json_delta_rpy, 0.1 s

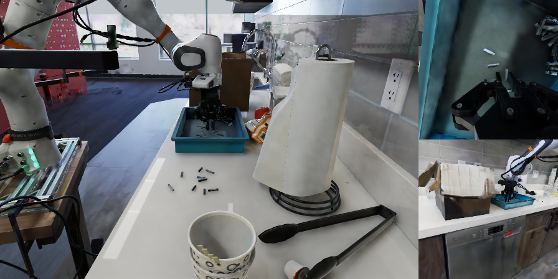R 633 -16 17, 0 0 -100, 100 8 0, 20. Camera 383 -968 380, 23 89 -39, 97 -25 0

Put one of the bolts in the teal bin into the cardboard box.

{"arm": {"position": {"x": -0.2, "y": -0.5, "z": 0.5}}}
